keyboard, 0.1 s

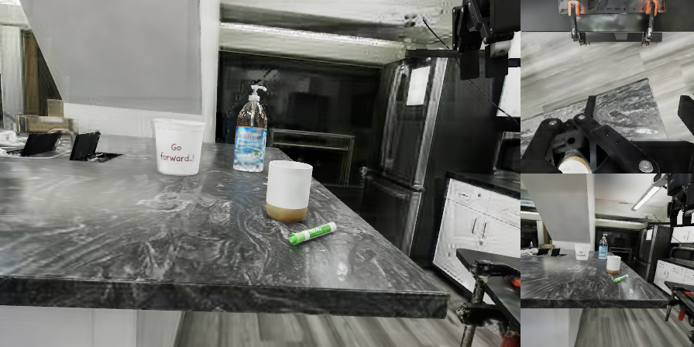R 286 -72 432, 24 97 3, -25 9 -97, 77. Camera 211, 2 19 98, 100 -9 0

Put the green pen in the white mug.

> a9 f7 w2 q2 x1
